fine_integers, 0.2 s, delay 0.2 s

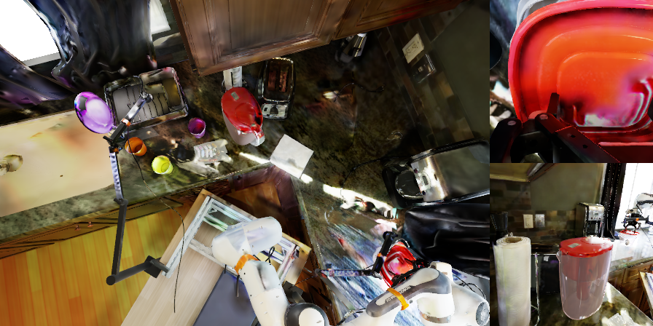R 205 -575 127, 11 29 -95, -91 42 2, 79. Camera 37 39 1354, 18 10 -98, 50 -86 1
20547,-57505,12701,-15406,24307,2664,7931

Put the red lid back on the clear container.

21063,-57869,11946,-15255,24371,2314,6833
